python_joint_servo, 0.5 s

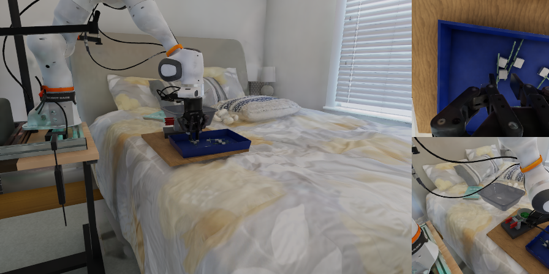R joints -16 37 -13 -117 19 153 38, 505 -295 63, 2 2 -100, 99 13 2, 29. Camera 164 -1309 344, 35 90 -25, 93 -36 0
arm.servo_j([-0.287, 0.640, -0.233, -2.049, 0.328, 2.665, 0.667])
arm.gripper.move(0.029)

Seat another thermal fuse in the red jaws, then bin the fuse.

arm.servo_j([-0.300, 0.674, -0.218, -2.030, 0.337, 2.682, 0.657])
arm.gripper.move(0.028)
